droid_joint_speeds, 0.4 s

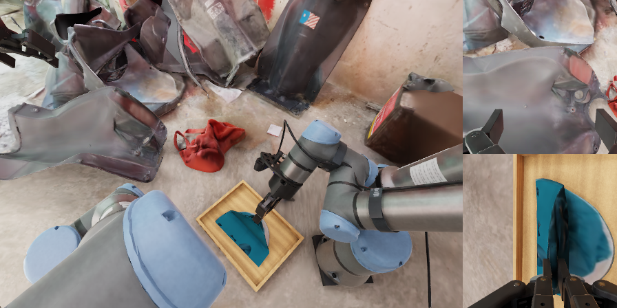R joints -26 -72 -160 -21 123 26, 106 -104 92, -38 46 -81, 56 -58 -59, 9. L joints -46 -53 -111 -86 71 41, 366 405 425, 46 0 -89, -2 -100 0, 87. Camera -109 0 755, 55 -5 -83, -5 -100 2

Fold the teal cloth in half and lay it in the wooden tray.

[-0.13, -0.09, -0.01, 0.05, 0.08, -0.13, 1.00, 0.00, 0.00, 0.00, 0.00, 0.00, 0.00, 0.00]
